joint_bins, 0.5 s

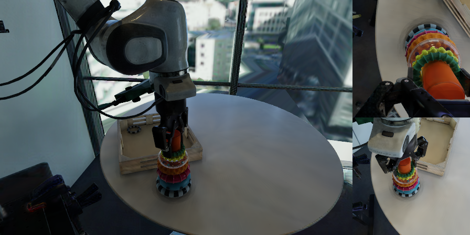R joints -8 7 0 -141 -3 149 61, 476 -76 147, 1 -3 -100, 91 42 -1, 63. Camera 204 -437 487, 54 69 -48, 78 -63 -1

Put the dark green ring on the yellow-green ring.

128 128 128 127 128 128 128 220
